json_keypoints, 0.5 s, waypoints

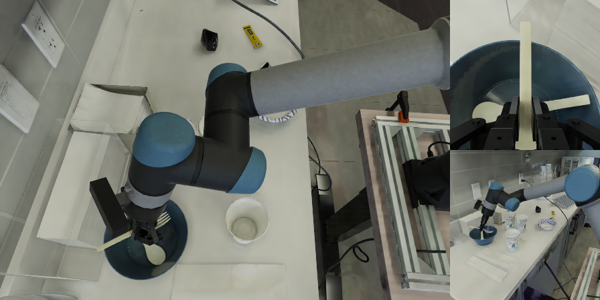R 779 220 93, 34 26 -90, 60 -80 0, 10. Camera 591 331 685, 3 -46 -89, -100 -7 0
{"arm": {"points": [738.4, 188.4, 201.3, 770.0, 231.6, 92.8, 788.1, 207.6, 92.7]}}

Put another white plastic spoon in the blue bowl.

{"arm": {"points": [740.9, 187.9, 173.5, 769.1, 238.1, 65.8, 796.2, 202.0, 65.6]}}
